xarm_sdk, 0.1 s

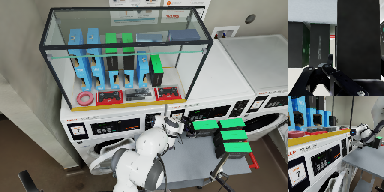R 526 -475 -86, 5 -92 -39, 100 6 -1, 74. Camera 4 -12 1028, 58 -8 -81, -5 -100 7
arm.set_servo_cartesian([526.2, -475.0, -86.3, -178.7, 67.0, 94.6])
arm.set_gripper_position(717)

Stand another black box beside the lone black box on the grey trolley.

arm.set_servo_cartesian([519.5, -465.3, -81.5, -179.0, 66.7, 94.0])
arm.set_gripper_position(710)
